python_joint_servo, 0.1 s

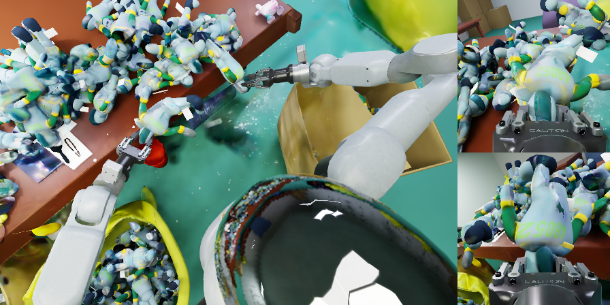R joints 40 -2 -114 87 99 14 -48, 433 -397 422, 70 63 -32, 48 -76 -45, 44. L joints -1 -35 53 -105 -47 11 12, 518 2 449, 45 -76 -47, -89 -36 -27, 43. Camera 99 20 1233, 20 -21 -96, -71 -70 0
right.servo_j([0.695, -0.039, -1.998, 1.515, 1.729, 0.249, -0.838])
right.gripper.move(0.044)
left.servo_j([-0.016, -0.607, 0.930, -1.830, -0.814, 0.188, 0.202])
left.gripper.move(0.043)

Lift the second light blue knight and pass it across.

right.servo_j([0.694, -0.224, -1.977, 1.527, 1.717, 0.237, -0.832])
right.gripper.move(0.022)
left.servo_j([-0.064, -0.705, 0.921, -1.790, -0.777, 0.260, 0.306])
left.gripper.move(0.020)
